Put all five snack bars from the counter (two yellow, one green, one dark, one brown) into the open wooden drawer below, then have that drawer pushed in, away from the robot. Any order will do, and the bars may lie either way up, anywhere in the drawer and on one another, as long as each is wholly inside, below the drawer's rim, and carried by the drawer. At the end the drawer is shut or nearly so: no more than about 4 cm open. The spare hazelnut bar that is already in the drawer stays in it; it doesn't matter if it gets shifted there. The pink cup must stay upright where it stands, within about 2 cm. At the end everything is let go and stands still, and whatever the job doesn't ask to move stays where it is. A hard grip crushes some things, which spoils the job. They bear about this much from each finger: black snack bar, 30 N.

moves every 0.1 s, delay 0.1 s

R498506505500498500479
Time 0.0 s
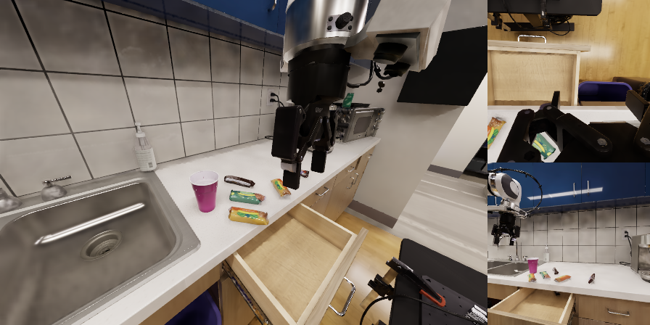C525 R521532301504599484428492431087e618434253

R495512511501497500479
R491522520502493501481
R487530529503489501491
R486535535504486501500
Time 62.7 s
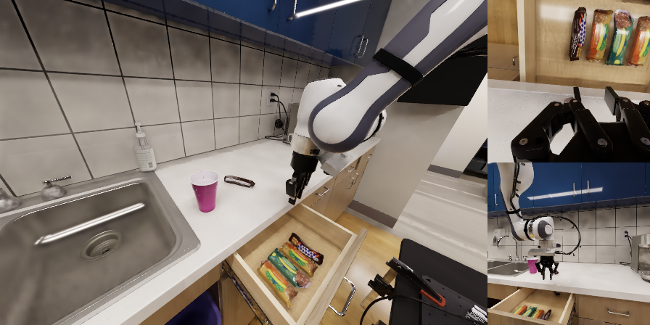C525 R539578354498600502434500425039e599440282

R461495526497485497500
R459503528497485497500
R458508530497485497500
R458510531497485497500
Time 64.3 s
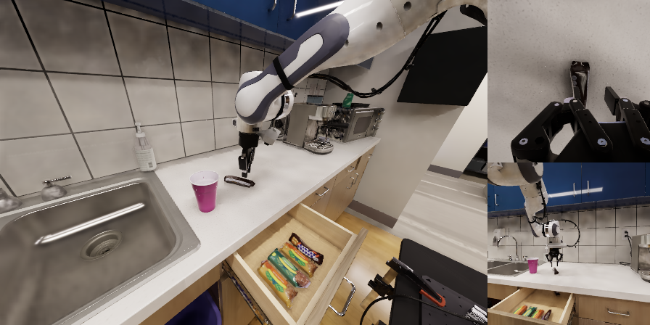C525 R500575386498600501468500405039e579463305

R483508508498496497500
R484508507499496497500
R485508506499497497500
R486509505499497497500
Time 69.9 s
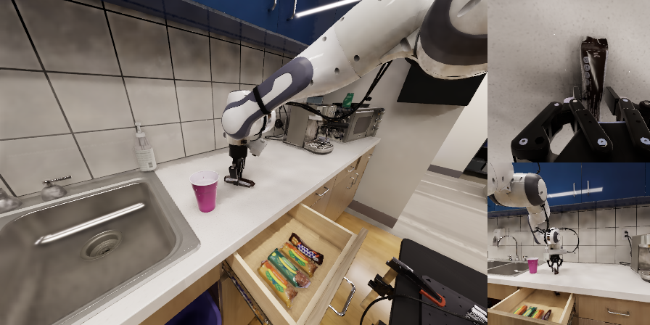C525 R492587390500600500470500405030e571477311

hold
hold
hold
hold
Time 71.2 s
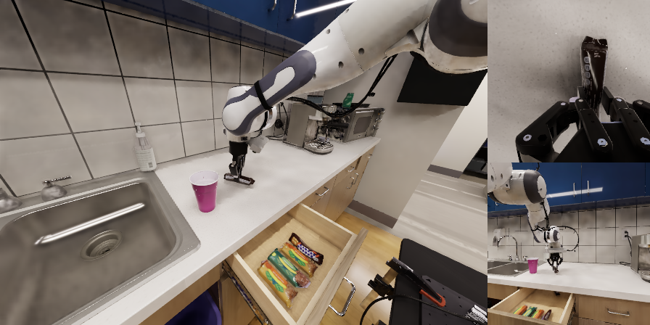C525 R493582390499600501469501405027e572474310

R515485489
R510493492
R506499493
R504501495
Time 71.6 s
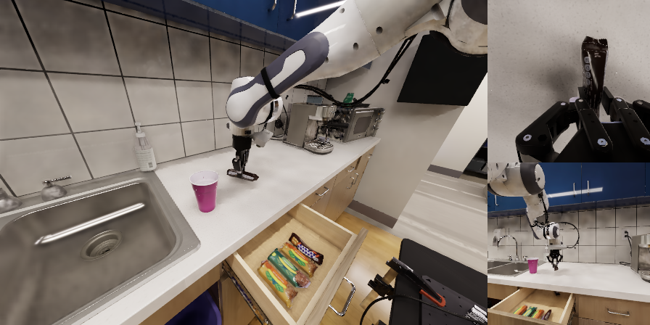C525 R496578388500600501468501405027e575469308

R502501496
R501500497
R500499498
R500498498
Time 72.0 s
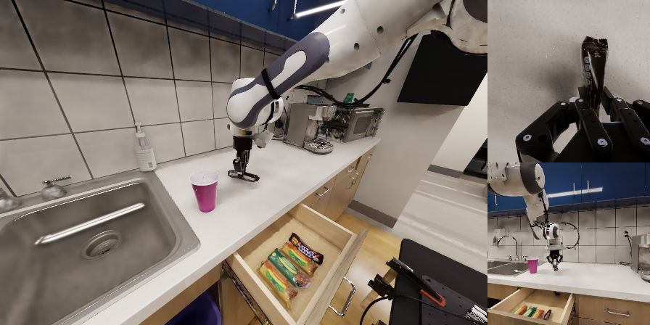C525 R496579388500600501468501405027e575469308

R500498498
R499498498
R498499499
R498500500
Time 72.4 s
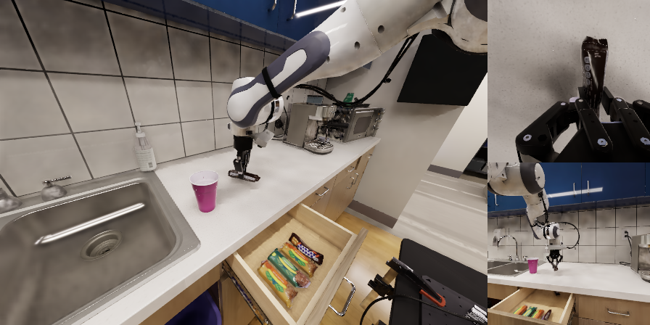C525 R497578387500600500467500406027e575469308

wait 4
R510500493500501500500
R522499485500503500500
R533499478501505500500
R540498473501507500500
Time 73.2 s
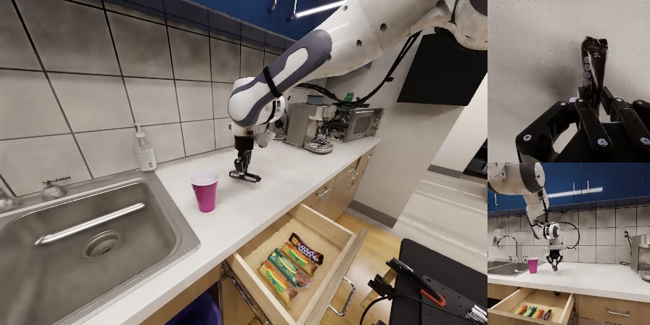C525 R500579385501600498466498406027e577466306

R543497470502509501500
R545497468503510501500
R546498468503511501500
R547498468503511501500
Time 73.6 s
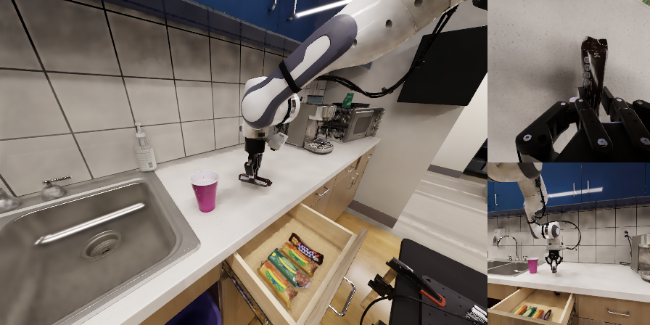C525 R511578377502600497459498409027e582458302

R547498468503512501500
R546498469503512502500
R546497470504513502500
R545497470504513502500
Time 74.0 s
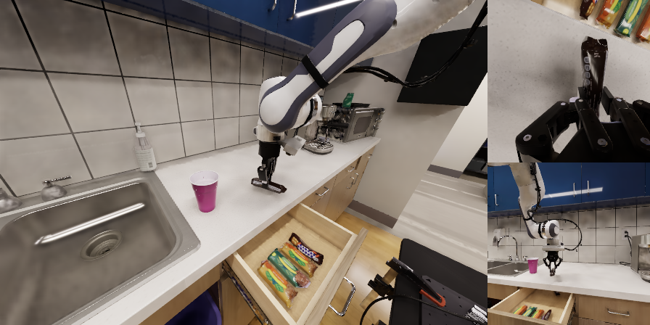C525 R523579369502600497450498414027e588450295

R545497470504513501500
R544496470504512502500
R543496470503512502500
R543496470503512502500
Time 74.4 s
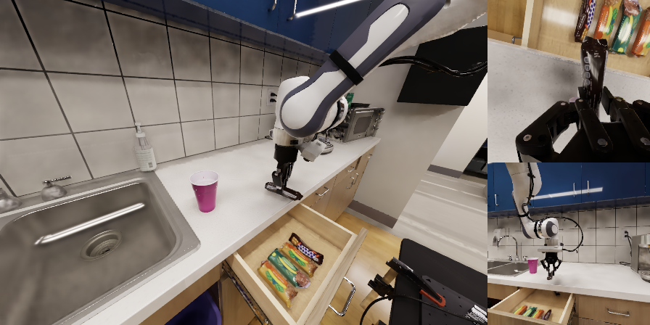C525 R534579361502600497441498420027e594444289

R543496471504512502500
R543496472504512502500
R542499472504511502500
R542501473504510502500
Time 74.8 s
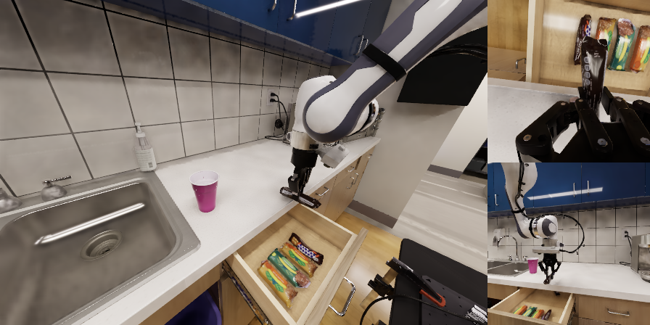C525 R546579353502600497433499426027e600440282

R539510477504510502500
R537517480504509502500
R530528488504508502500
R523535494503508502500
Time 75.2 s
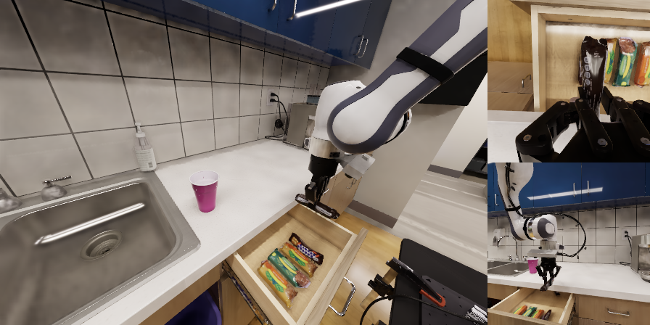C525 R557583346502600497427499432027e604438279

R515541501503506502500
R509546507503504502500
R506550511503502501500
R505552513503501501500
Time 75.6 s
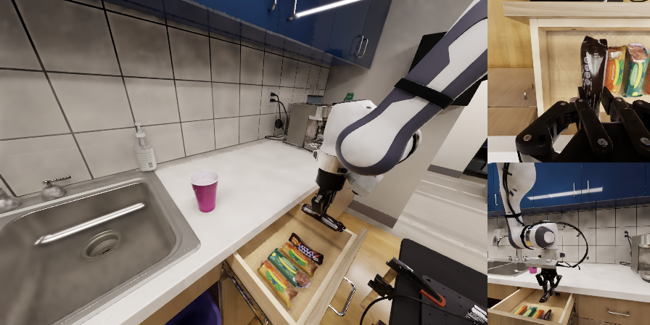C525 R562594345501600498424499435027e601441284

R504553513
R502553515
R500550515
R498545515
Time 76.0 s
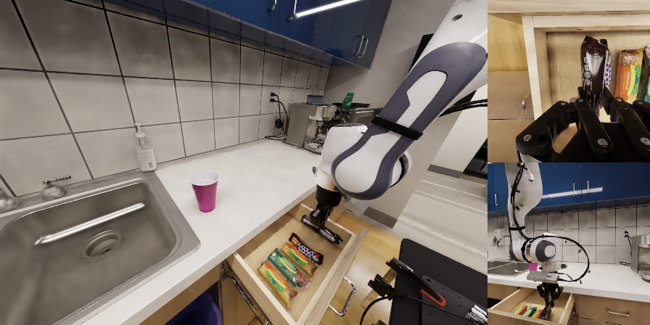C525 R564608346501600498423500436027e595447295

R497539513
R496527512
R495522510502499502500
R495518510502499502500
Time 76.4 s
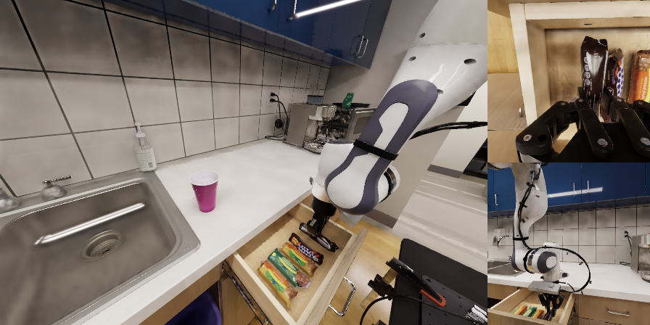C525 R564617347502600498423500436027e591453302

R495517509502498502500
R496516508503498502500
R496516508503498502500
R496515507503498502500
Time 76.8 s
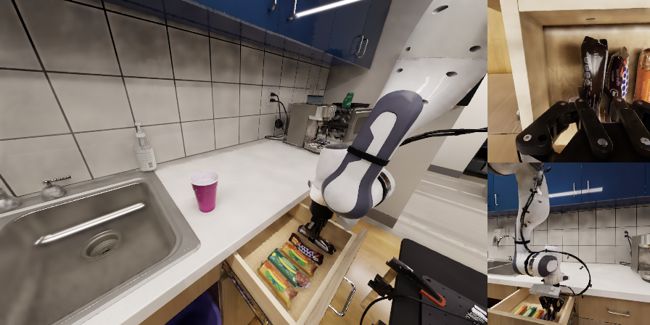C525 R564621348501600498423500437027e589456305

R496515507502498501500
R496514507502498501500
R496511507503498502500
R497508507503498502500
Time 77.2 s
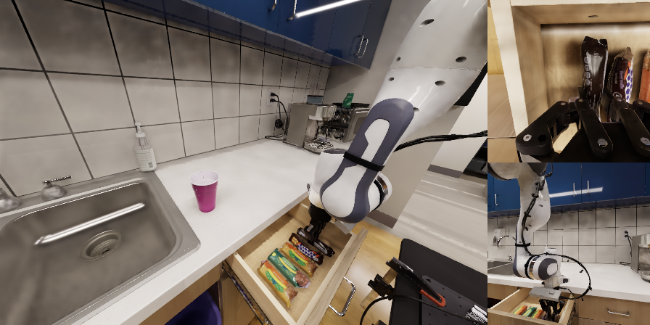C525 R563623348502600497423500437027e588458307

R497505506503498502500
R497503506502498502500
R497503507502498502500
R497503507503499502500
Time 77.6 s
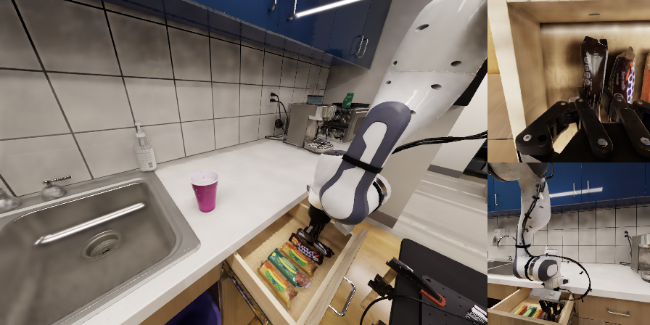C525 R563624348501600498423499436027e588459308

R498503505
R499503502
R499502500
hold
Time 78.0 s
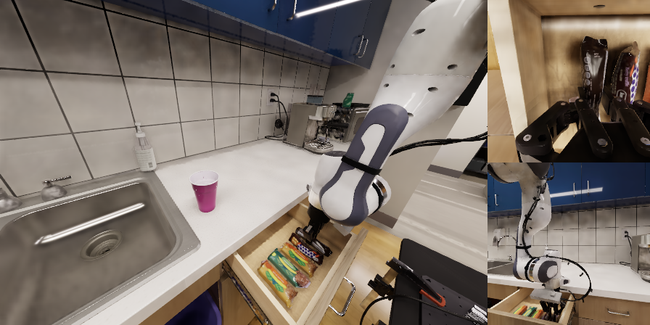C525 R563625350500600500423500436027e588460308

hold
hold
hold
R500499500500500499509
R500499500500500499509
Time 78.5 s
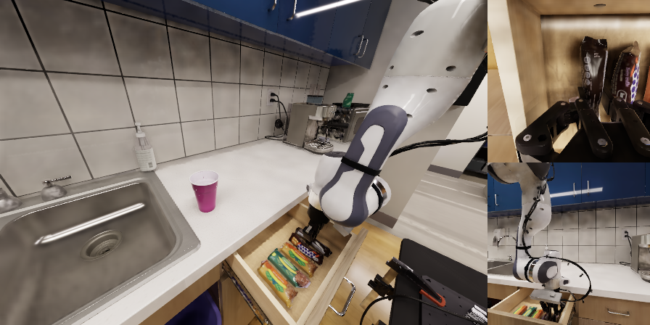C525 R563625350499600500423500436029e587460309

R500499500500500499507
hold
R503499500
R503499500
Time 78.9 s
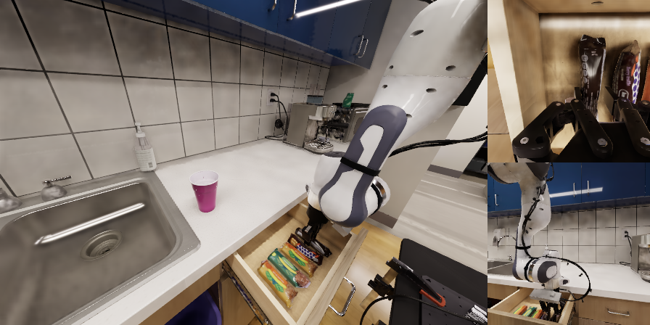C525 R562625350500600500424500435036e587460308

R502499500
hold
hold
hold
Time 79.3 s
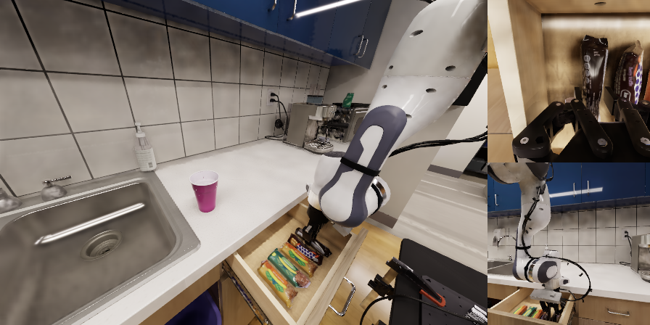C525 R563625350500600501424500435036e587460307

R501491499
R501482499
R502468497
R503456495
R509449488499500500500
R514447482498500499500
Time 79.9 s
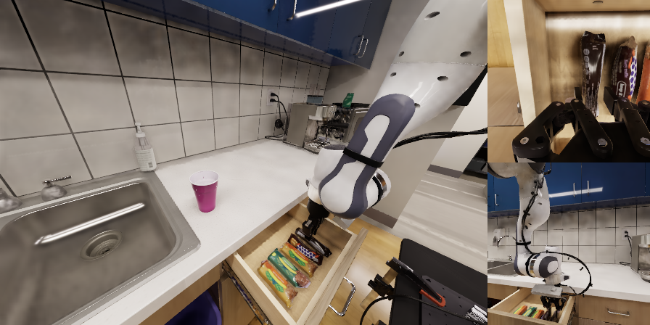C525 R562617351500600500424500435036e590455303

R521450474497500498500
R526453470497500498500
R530458466497499497500
R532462464496499497500
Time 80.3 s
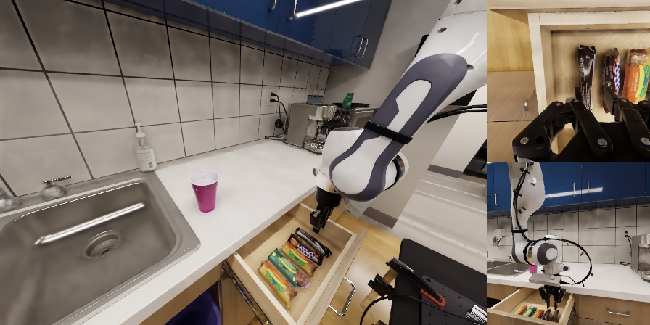C525 R567605346502600497423499437036e597445292

R534467461496498496500
R535472461496498496500
R537478460497498496500
R538483459497498496500
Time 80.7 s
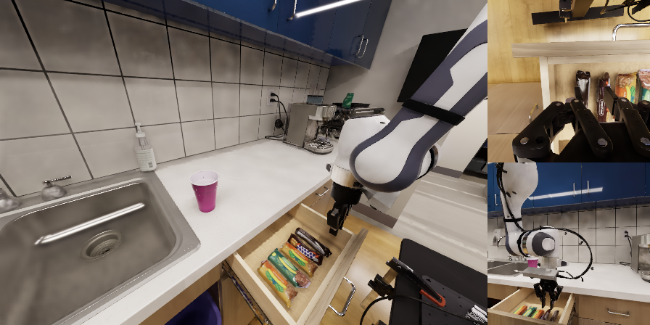C525 R575597336505600492423499437036e604439282

R538488458498498496500
R537492458499498497500
R528494470
R523504477
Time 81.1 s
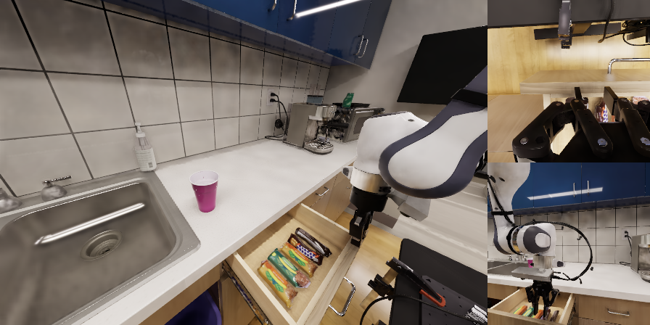C525 R584596324508599488424498435036e609436275

R519511484
R516517488
R512520494
R508521499
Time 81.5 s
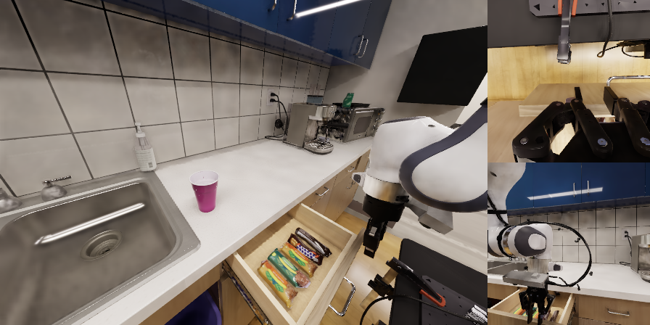C525 R588598319508599488424498435036e610436274

R505521502
R503519504
R503518504
R502516506
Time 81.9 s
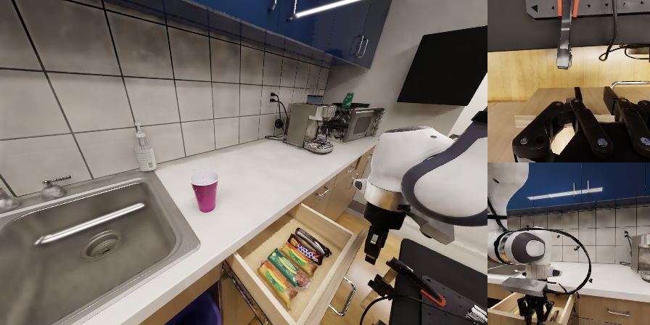C525 R589603318509599488424499435036e608437279

R501515507
R500514507
R500512507
R500509507
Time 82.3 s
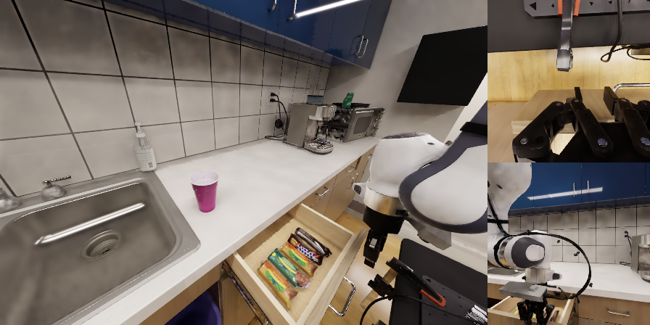C525 R589605319509599488424499435036e605439282

R499507506
R499505506
R499504506
R499504506
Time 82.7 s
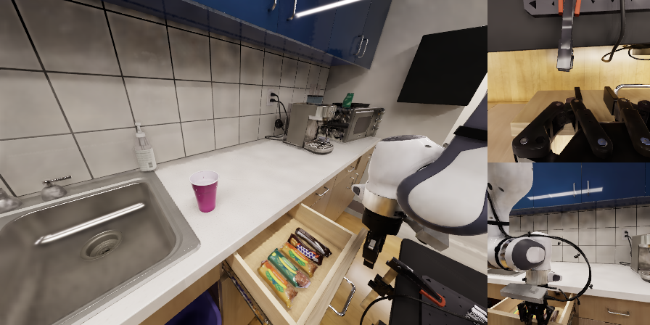C525 R589606319509599488424499435036e604439284

R500503504
R500503503
R499502501
hold
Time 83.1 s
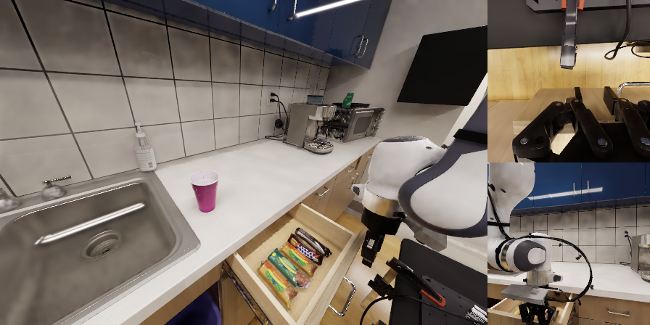C525 R589607320509599490424500435036e604440285

hold
hold
hold
hold
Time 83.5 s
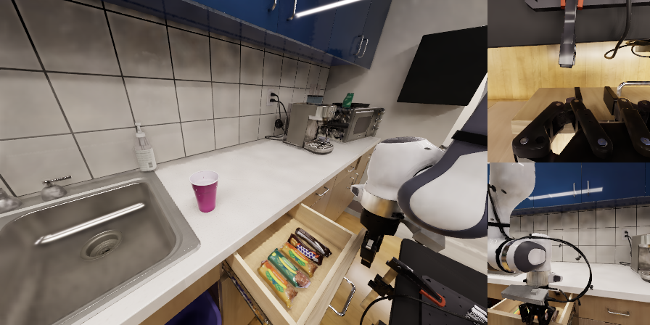C525 R589607320509599490424500435036e604440286

hold
R495499506
R490499512
R482501522503501503500
R476503528505501505500
R472508533508501507500
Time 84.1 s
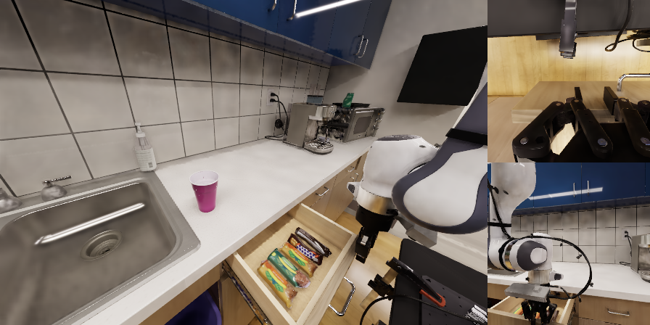C525 R586607324507599492424500435036e603441287

R466511539511500510500
R464515543513500511500
R464517544514500512500
R466519544514499512500
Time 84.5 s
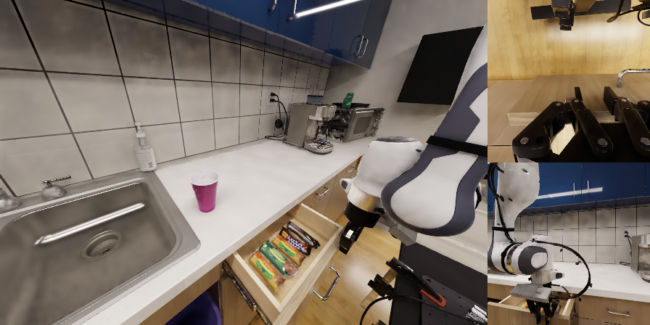C525 R577609333497600504423500436036e601445294

R467520544515499512500
R468521544515499512500
R469521544515499512500
R469521545515498511500
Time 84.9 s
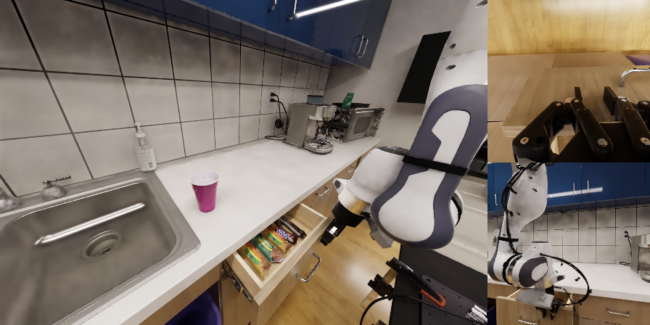C525 R568613343484597517422499437036e597453305

R469520545514498510500
R468518546513498509500
R467516547512497508500
R475511537509497505500
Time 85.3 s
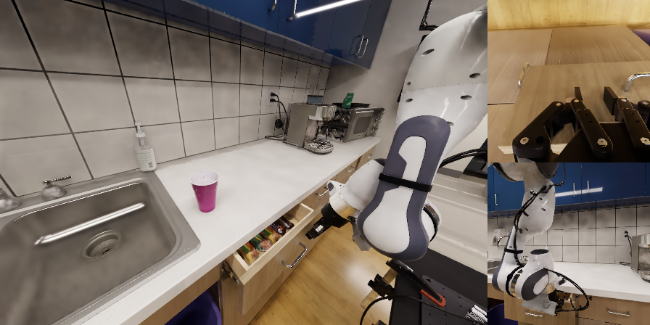C525 R560618353475593528422498437036e594463314

R476509536507497503500
R479506533505498501500
R480504531504498500500
R485503525503498499500
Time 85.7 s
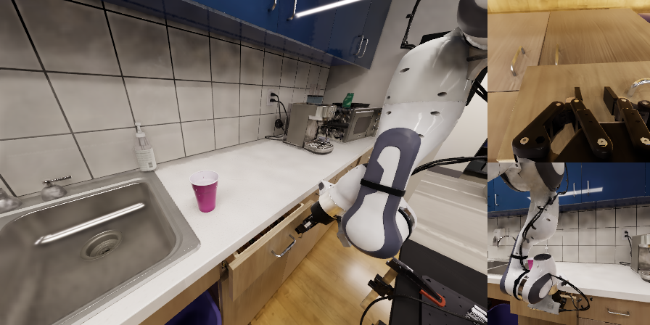C525 R553620361471590532422498437036e593468318

R487503522502498499500
R489503520501498498500
R490503518501498497500
R491502517501498497500
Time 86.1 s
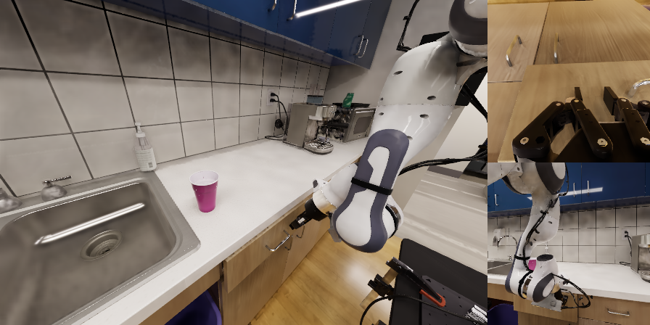C525 R550620365470590533423498437036e592470319

R491502516501498497500
R491502515501498497500
R492502515501499497500
R492502514
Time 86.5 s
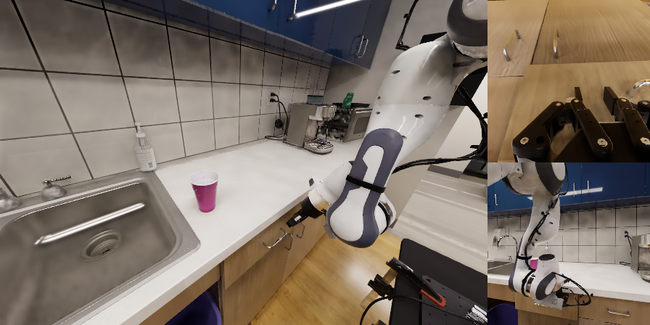C525 R548620367470589533423498436036e592470319

R494502512
R496502509
R498502507
R499502506
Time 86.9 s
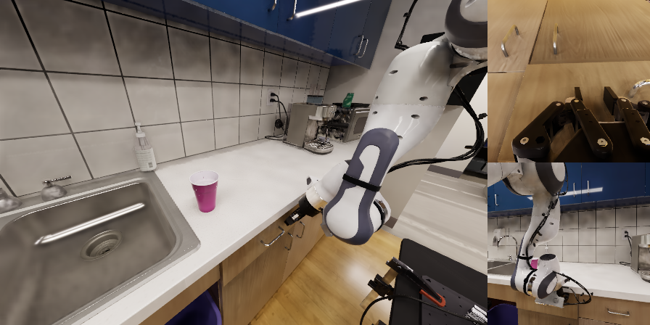C525 R547620369470589533423498436036e591471319

R499502506
R499502506
R499502506
R500501505
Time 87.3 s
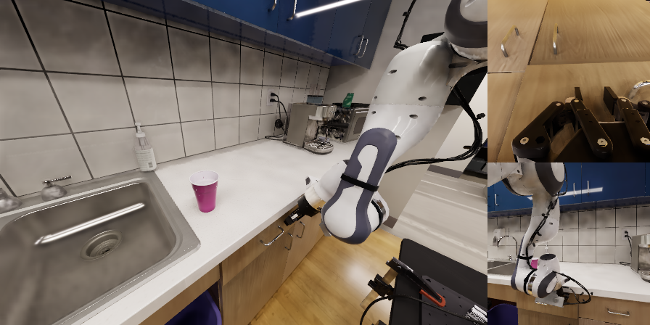C525 R546621369471590533423499436036e590471319

R501501504
R503501502
R504501501
R504501500
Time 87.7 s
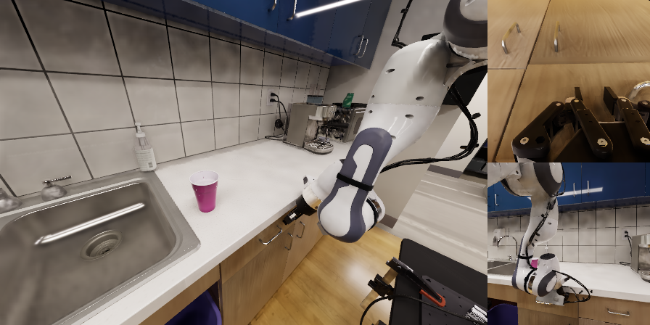C525 R546621371472590534423500436036e589471318

R503500499
R502500498
R501500498
R501500498
R501500498e506500502
R501500498
